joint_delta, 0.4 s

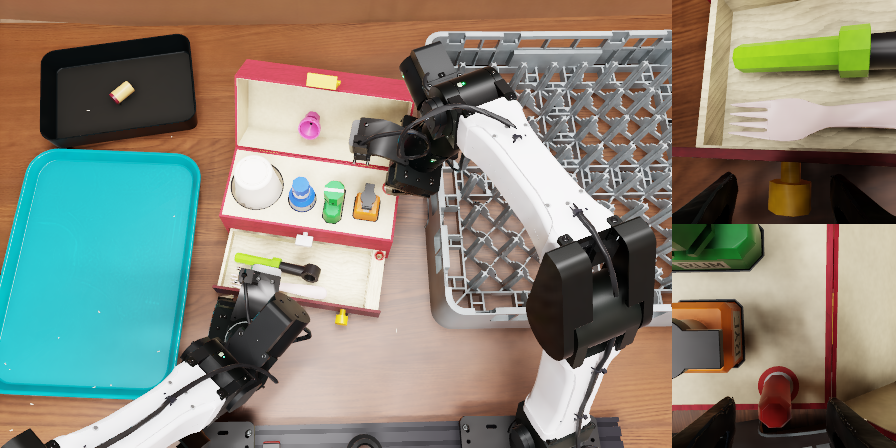R joints 20 115 98 -67 -15 -58, 378 -66 132, 5 30 -95, 98 -19 -1, 40. L joints -43 66 16 -17 -32 -23, 207 167 35, 60 12 -79, -15 -95 -26, 43. Camera 32 36 907, 33 -1 -94, -2 -100 1

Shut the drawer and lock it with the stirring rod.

R506505485516500505499 L513526488537516526501
